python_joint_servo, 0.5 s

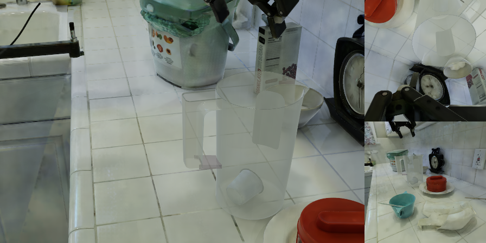R joints 12 -14 -9 -128 18 141 -40, 586 70 305, 43 25 -87, -52 85 -1, 88. Camera 360 -474 491, 21 85 -49, 97 -24 0
arm.servo_j([0.213, -0.245, -0.149, -2.242, 0.309, 2.463, -0.697])
arm.gripper.move(0.088)

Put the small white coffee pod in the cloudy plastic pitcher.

arm.servo_j([0.204, -0.270, -0.148, -2.268, 0.280, 2.440, -0.655])
arm.gripper.move(0.087)
